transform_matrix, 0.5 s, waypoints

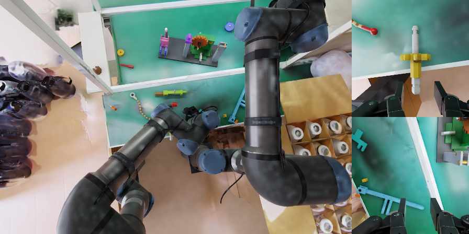R 458 -446 379, 0 1 -100, 95 -31 0, 33. L 176 -102 99, -3 38 -93, -29 -89 -35, 41. Camera 140 -14 994, 13 -11 -99, -18 -98 8
right matrix: 0.308 0.951 0.000 0.458 0.951 -0.308 0.012 -0.446 0.011 -0.004 -1.000 0.379; gripper: 0.033
left matrix: 0.956 -0.290 -0.034 0.176 -0.257 -0.890 0.377 -0.102 -0.140 -0.352 -0.926 0.099; gripper: 0.041

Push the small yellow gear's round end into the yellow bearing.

right matrix: 0.309 0.951 0.002 0.458 0.951 -0.309 0.011 -0.446 0.011 -0.002 -1.000 0.379
left matrix: 0.956 -0.290 -0.035 0.174 -0.256 -0.890 0.378 -0.079 -0.140 -0.353 -0.925 0.044
